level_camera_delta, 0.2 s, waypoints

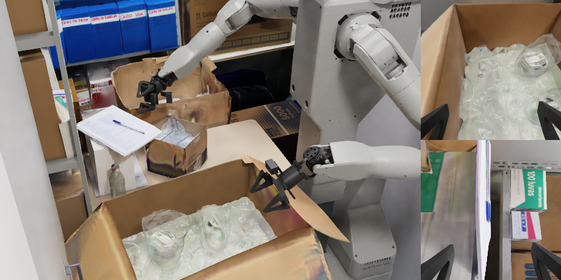R -287 1131 1809, -42 6 -91, -2 -100 -6, 77. L 152 1090 1189, -81 50 -31, -36 -1 93, 89. Camera 1391, 0 59 81, 100 0 0

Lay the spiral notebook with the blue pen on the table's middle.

R500501500500500499499 L500500500500500500499
